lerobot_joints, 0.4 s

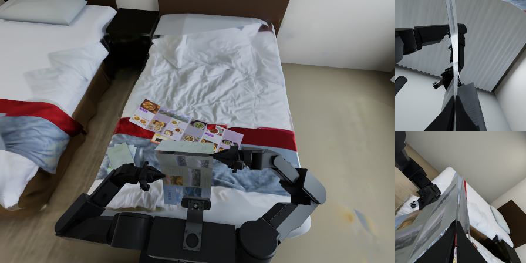R joints -69 45 38 -123 -68 38 23, 278 -43 456, -1 100 -3, 72 3 69, 1. L joints 5 -57 -11 119 -75 46 40, 253 159 279, 0 -100 6, 94 -2 -34, 1. Camera -101 -2 1152, 57 3 -82, 9 -100 3
{"right_j1.pos": -69.0, "right_j2.pos": 45.0, "right_j3.pos": 37.9, "right_j4.pos": -122.9, "right_j5.pos": -67.6, "right_j6.pos": 38.3, "right_j7.pos": 23.0, "right_grip.pos": 1, "left_j1.pos": 5.4, "left_j2.pos": -56.9, "left_j3.pos": -11.2, "left_j4.pos": 119.4, "left_j5.pos": -75.2, "left_j6.pos": 46.0, "left_j7.pos": 40.4, "left_grip.pos": 1}

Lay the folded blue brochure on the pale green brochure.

{"right_j1.pos": -63.7, "right_j2.pos": 39.8, "right_j3.pos": 29.9, "right_j4.pos": -119.0, "right_j5.pos": -40.4, "right_j6.pos": 51.6, "right_j7.pos": 7.7, "right_grip.pos": 0, "left_j1.pos": 17.2, "left_j2.pos": -60.0, "left_j3.pos": -23.9, "left_j4.pos": 115.4, "left_j5.pos": -55.0, "left_j6.pos": 30.9, "left_j7.pos": 48.2, "left_grip.pos": 0}
